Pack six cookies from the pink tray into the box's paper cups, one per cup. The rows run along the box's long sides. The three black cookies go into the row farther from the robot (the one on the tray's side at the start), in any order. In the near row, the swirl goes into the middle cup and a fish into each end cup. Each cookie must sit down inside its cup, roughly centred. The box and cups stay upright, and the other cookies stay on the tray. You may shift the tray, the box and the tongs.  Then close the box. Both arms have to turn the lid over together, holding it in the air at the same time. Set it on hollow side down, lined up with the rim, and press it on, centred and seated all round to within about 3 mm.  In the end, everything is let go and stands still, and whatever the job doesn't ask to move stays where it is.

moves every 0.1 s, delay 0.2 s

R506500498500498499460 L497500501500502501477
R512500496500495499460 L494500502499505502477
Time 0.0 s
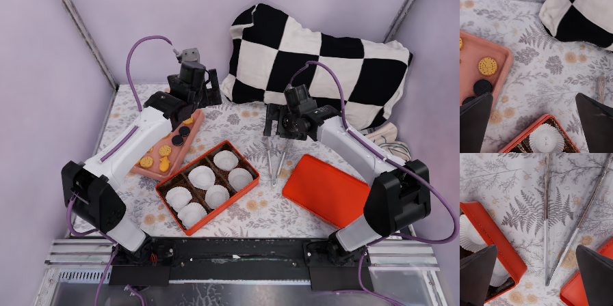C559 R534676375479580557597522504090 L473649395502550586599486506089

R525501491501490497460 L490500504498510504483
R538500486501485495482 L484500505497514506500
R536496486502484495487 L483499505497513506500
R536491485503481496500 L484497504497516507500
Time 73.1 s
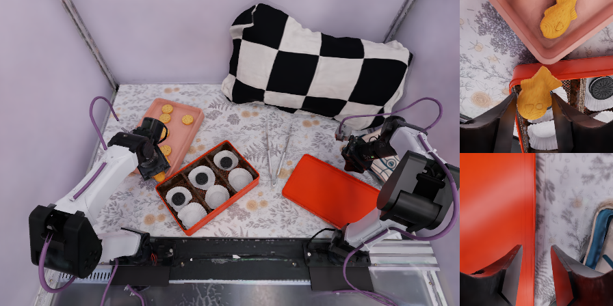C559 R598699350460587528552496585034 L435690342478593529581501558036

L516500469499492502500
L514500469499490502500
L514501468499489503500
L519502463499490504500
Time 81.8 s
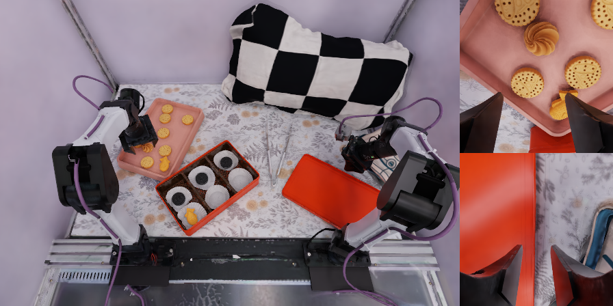C559 R598699350460587528552496585034 L414696373479595525589508545066

L494496529508504499500
L495497528508503499500
L495498528508503499500
L495500528508503499500
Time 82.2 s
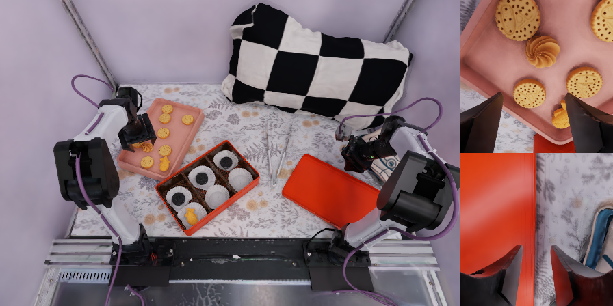C559 R598699350460587528552496585034 L413697375479595525590508543066

L495500527508503499500
L496498526509502499500
L497495525509502499500
L497494524509502499500
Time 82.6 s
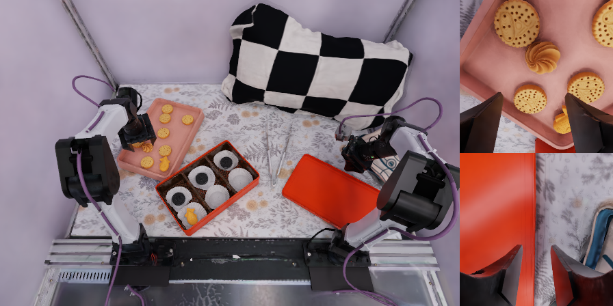C559 R598699350460587528552496585034 L412699377480595525590508542066

L497494523508501499500
L497494522508501499500
L498495520507501500500
L499496515506501500500
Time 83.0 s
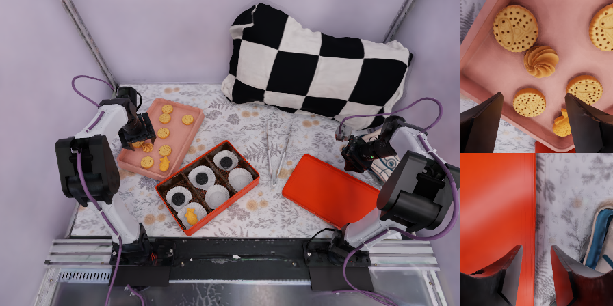C559 R598699350460587528552496585034 L412699378480594527591507542066

L500498508503501500500
L500499504
hold
hold
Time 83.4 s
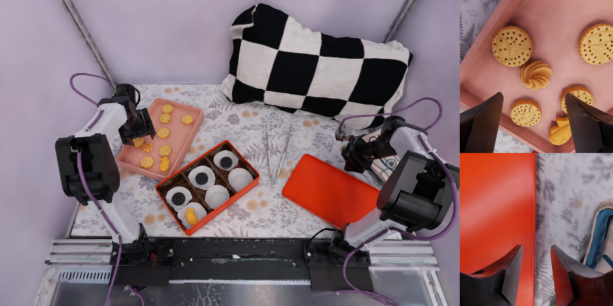C559 R598699350460587528552496585034 L411698383481593533591504541066

L500501498
L500500498
L500500498
L500500498
L500500498
L500501498
L500501498
hold
L500500498
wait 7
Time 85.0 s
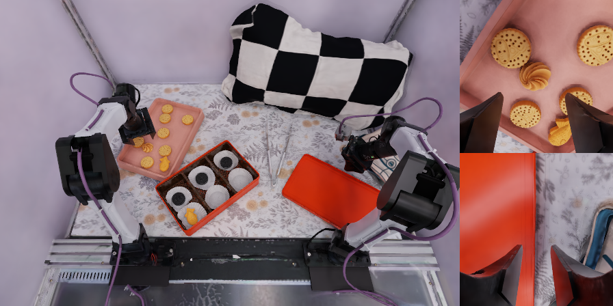C559 R598699350460587528552496585034 L411698383481593533591504541066

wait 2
L500505500500500500494
L500510500500500500494
L500518501500500500490
L500523501500500500494
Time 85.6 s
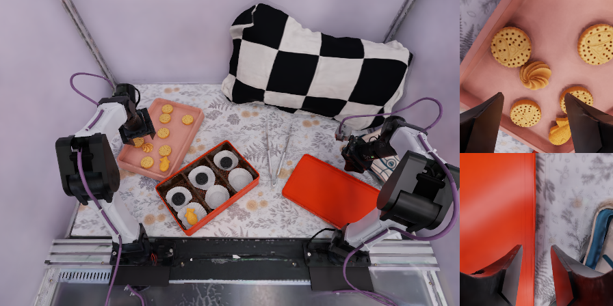C559 R598699350460587528552496585034 L411698383481593532591504541063

L500527501
L500523501
L500519503
L500516504
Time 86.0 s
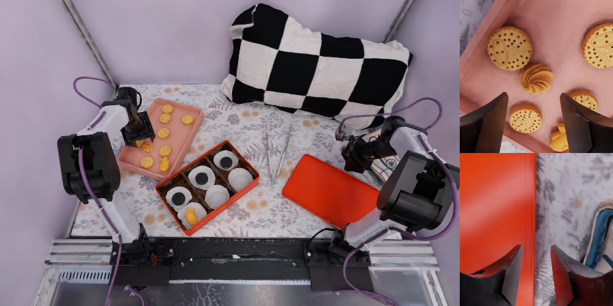C559 R598699350460587528552496585034 L411702382481593531591505541055

L500516503
L500518502
L500516501
L500515501
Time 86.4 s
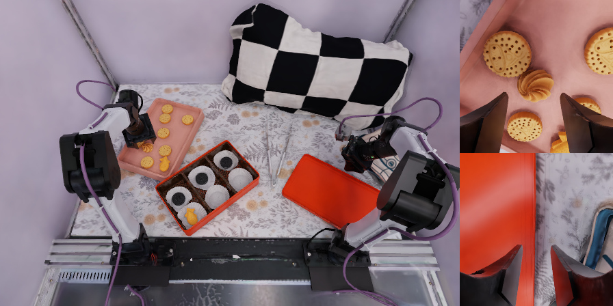C559 R598699350460587528552496585034 L411705383481593532591504541055

L500514501
L500512500
L500511500
L500509500
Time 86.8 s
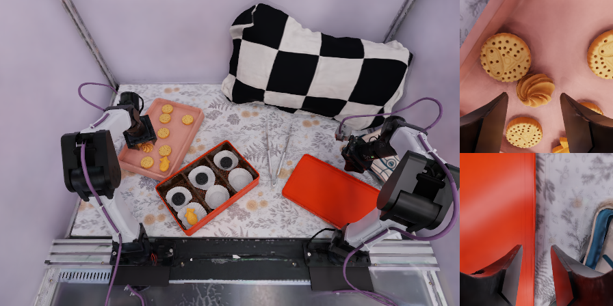C559 R598699350460587528552496585034 L411707383481593532591504541055

L501509500
L501509499
L501509499
L501508499
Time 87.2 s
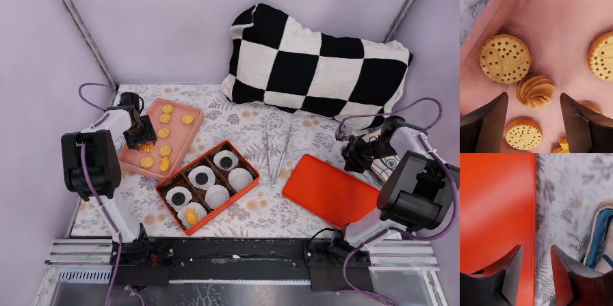C559 R598699350460587528552496585034 L411707383481593533591504541055

L500505500
hold
hold
hold
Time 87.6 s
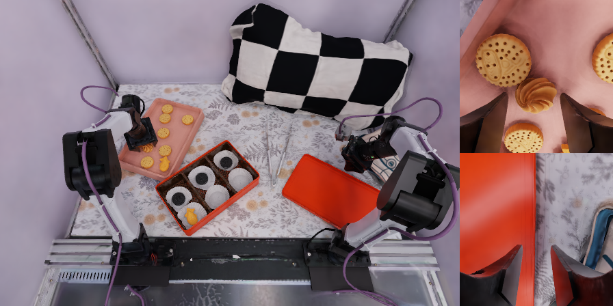C559 R598699350460587528552496585034 L411710383481593532591504541055

hold
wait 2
L501499499500500500494
L501499500500500500494
L501499500500500500488
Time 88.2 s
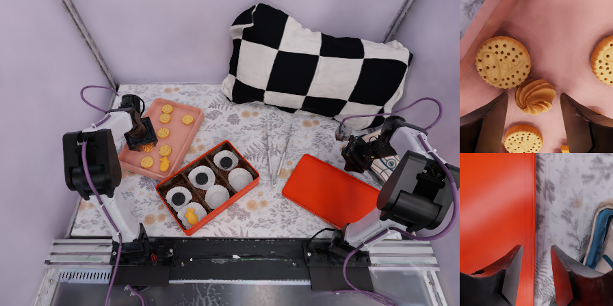C559 R598699350460587528552496585034 L411710383481593533591504541054

L501498500500500500488
L501498500500500500488
L501498500500500500488
L500499500500500500494
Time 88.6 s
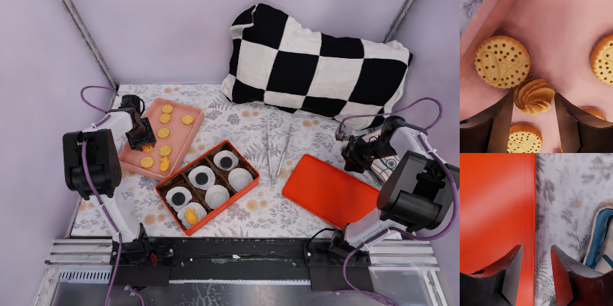C559 R598699350460587528552496585034 L411710383482593533591504541043

L500498500500500500494
L500494500500500500494
L500490500500500500504
L502475498
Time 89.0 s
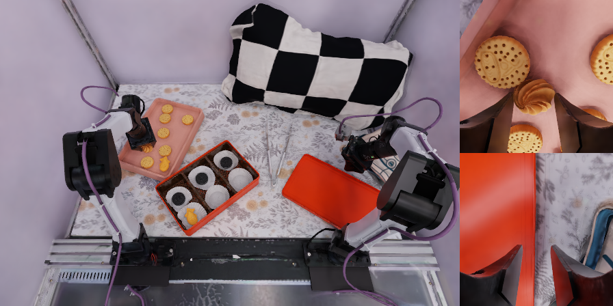C559 R598699350460587528552496585034 L411710383482593533591504541042

L505459496500498500500
L516447489501496500500
L526438483503494500500
L537449474503493500500
L540463470502493500500
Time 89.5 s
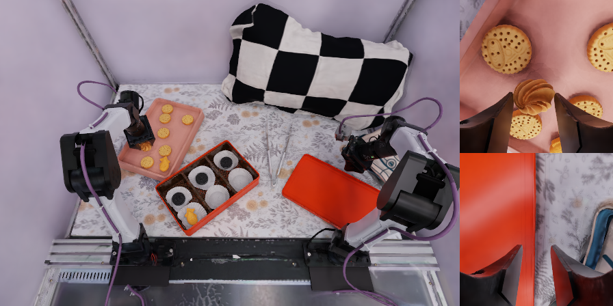C559 R598699350460587528552496585034 L413703381481593530591504542042

L538477469500491500500
L525491472498491500500
L524497471497491500500
L525498470499491501500
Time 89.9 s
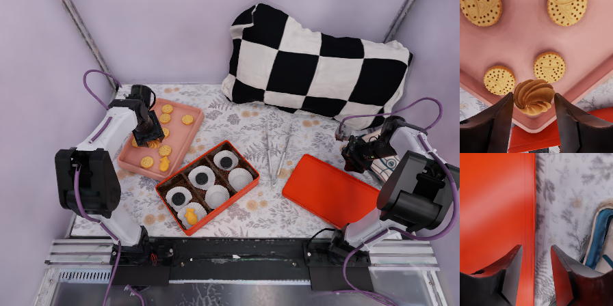C559 R598699350460587528552496585034 L427691374481592533589502545042

L530496467500491501500
L526494474501492501500
L525493475501491500500
L524496474500490501500
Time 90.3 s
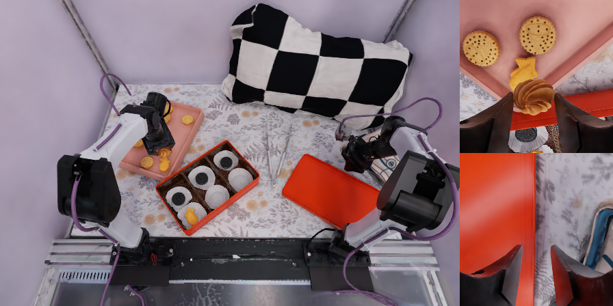C559 R598699350460587528552496585034 L437691365480593531588503548042

L529498469500490501500
L524498473500492501500
L523497473500491501500
L522497473500490501500
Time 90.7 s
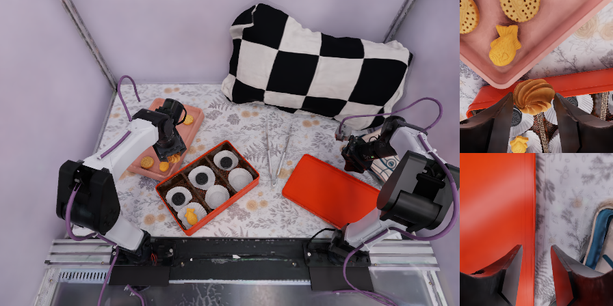C559 R598699350460587528552496585034 L446691359479593530586503551042

L526498469500490502500
L522498472500492501500
L520498472500491502500
L519498472500489502500
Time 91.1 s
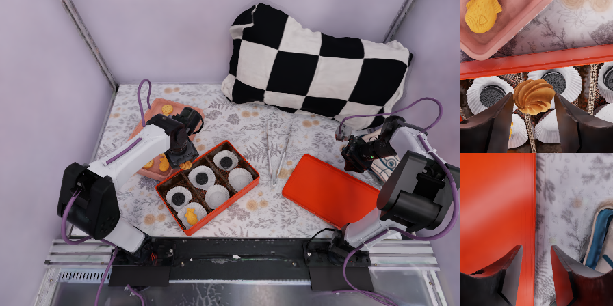C559 R598699350460587528552496585034 L458691351479593529584502554042

L524499469500489503500
L520498474500491502500
L519500476500491502500
L520502478500490503500
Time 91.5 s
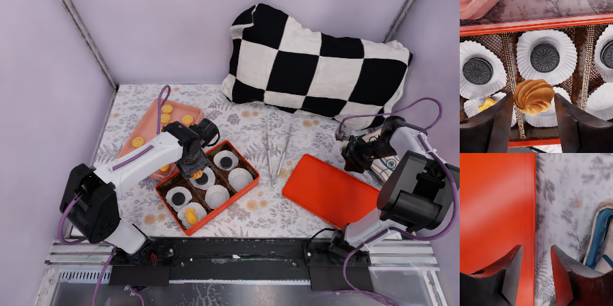C559 R598699350460587528552496585034 L467691342478594528581502558042

L524504477501490503500
L529510476501491503500
L526515477501490503500
L515511486501490503500
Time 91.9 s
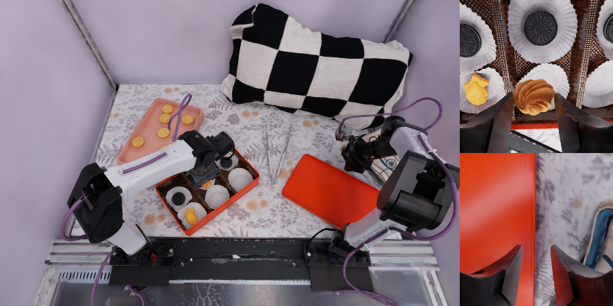C559 R598699350460587528552496585034 L476694334477594526579503562042

L508516492501491503500
L503519497502491502500
L501516499502494502500
L499522499501495502500
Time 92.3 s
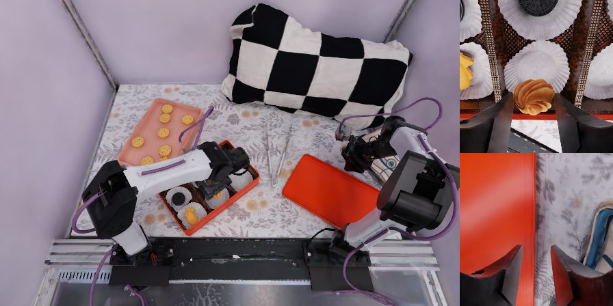C559 R598699350460587528552496585034 L481698330474594524575504566042

L498523500501497503500
L497521500501498503500
L497520500501498503500
L498517500
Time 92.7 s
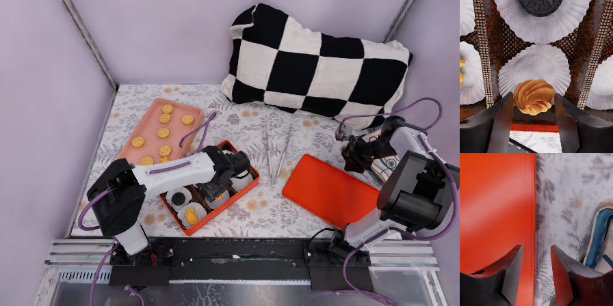C559 R598699350460587528552496585034 L481704329473594523572504569042

L497515500
L497512500
L496511500
L496511500
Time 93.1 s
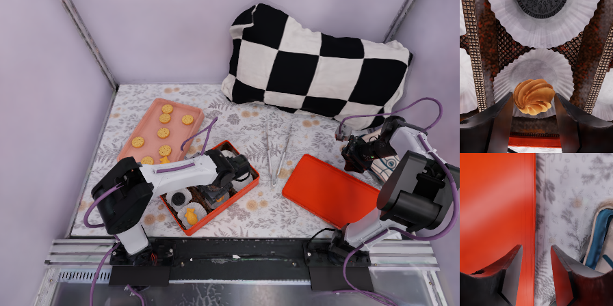C559 R598699350460587528552496585034 L482708329473594523571503570042

L495513499501500503500
L495513499501500503500
L495511499501500503500
L496508499501500503500
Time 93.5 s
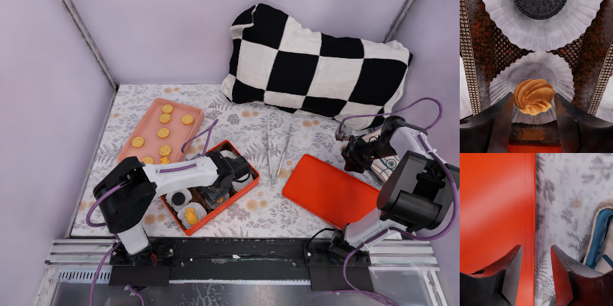C559 R598699350460587528552496585034 L482710330474594523571503570042

L495506499501500503500
L495505498500500504500
L494504498500500504500
L494504498500500504500
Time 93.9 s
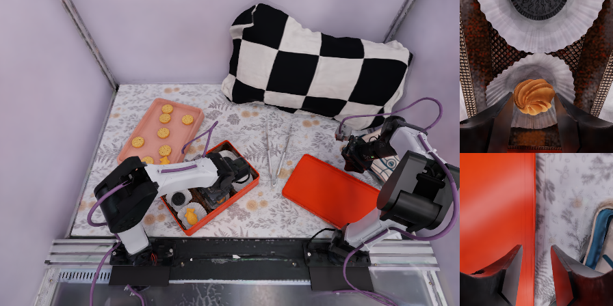C559 R598699350460587528552496585034 L482712330475594524571502570042

L494503498500500504500
L494503499500500504500
L494502499500499503500
L495501499
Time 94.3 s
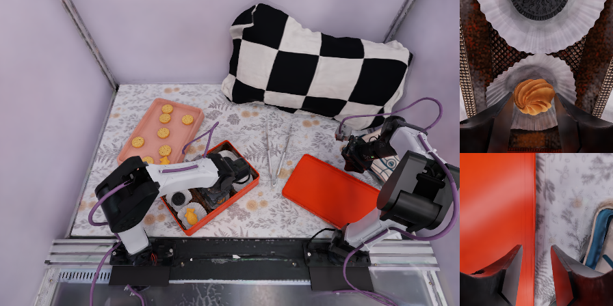C559 R598699350460587528552496585034 L482712330474593524572502570042

L496500498
L496500498
L497500498
L498500498
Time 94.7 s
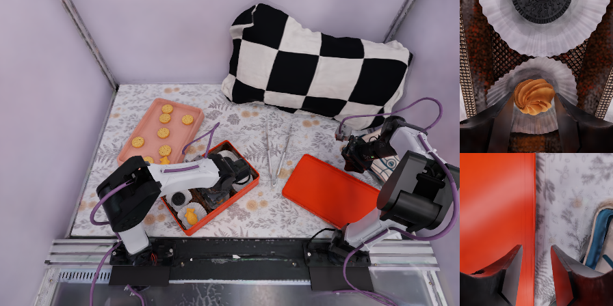C559 R598699350460587528552496585034 L481713330472593524571503570042

hold
hold
hold
hold
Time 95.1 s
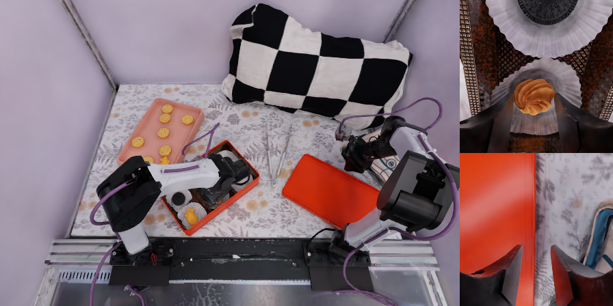C559 R598699350460587528552496585034 L480713329471593523571504570042

L501500500500500500514
L500500500500500500508
L500500500500500500506
hold
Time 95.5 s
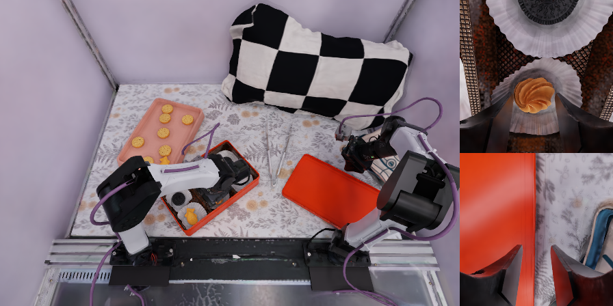C559 R598699350460587528552496585034 L481713329471593523571504570048

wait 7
L500496500
L500493500
L500479501
L501466502501501499500
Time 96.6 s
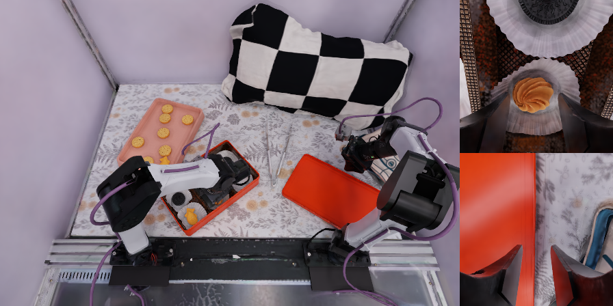C559 R598699350460587528552496585034 L480713329470593523571505570050

L496449507501503498516
L489438512502505497516
L477444518502507498511
L466456523501507499500
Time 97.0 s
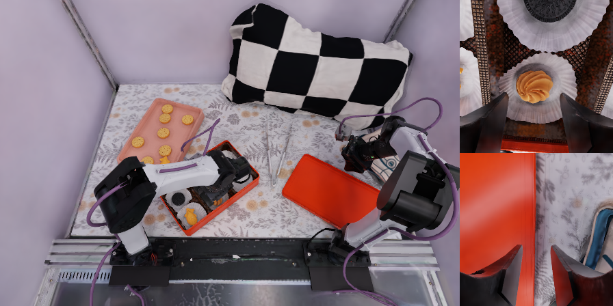C559 R598699350460587528552496585034 L480704329471593523572505569065

L460470524500508501500
L460480525500509501500
L461485526501511500500
L461489526501511500500
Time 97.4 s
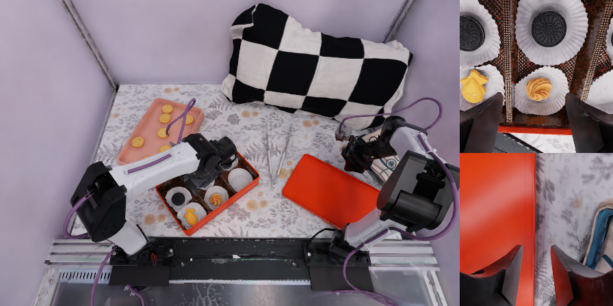C559 R598699350460587528552496585034 L469694337472593524573504568066

L473492521502510499500
L477493524503510498500
L476495526503511497500
L470495530504510496500
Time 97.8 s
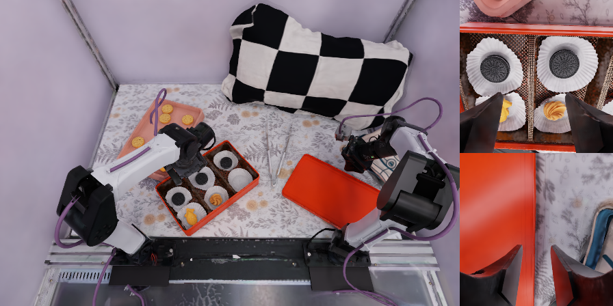C559 R598699350460587528552496585034 L458692342470593523575508565066

L476495526504508496500
L479495526505510496500
L479496528505511496500
L475498530505511495500
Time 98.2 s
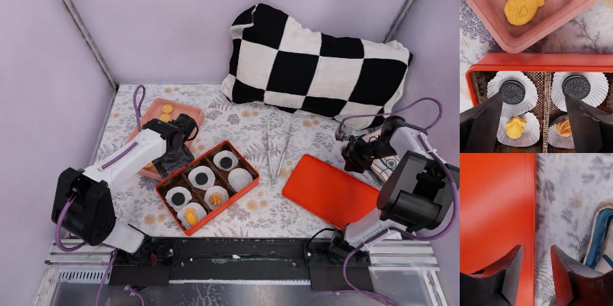C559 R598699350460587528552496585034 L446692348470593523578510562066

L479497528505509496500
L485499525505509496500
L491501523505509496500
L491503523505508496500
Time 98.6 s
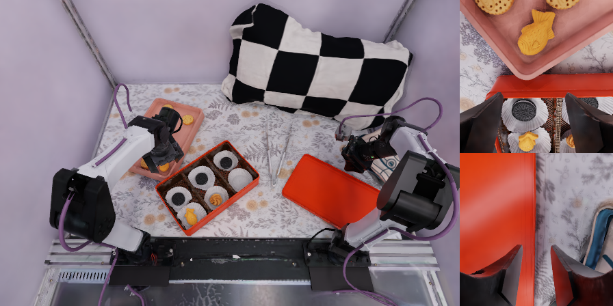C559 R598699350460587528552496585034 L437693353472593524580509559066

L490505521505507497500
L493506519504506497500
L495504518505506497500
L498502517505505497500
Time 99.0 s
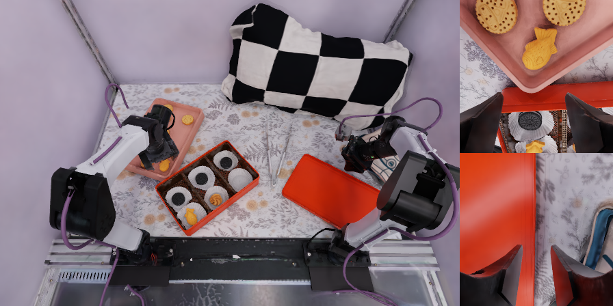C559 R598699350460587528552496585034 L434694356473593525583508556066

L498502516505504497500
L499503516505504497500
L498505516505504497500
L498505516504504497500
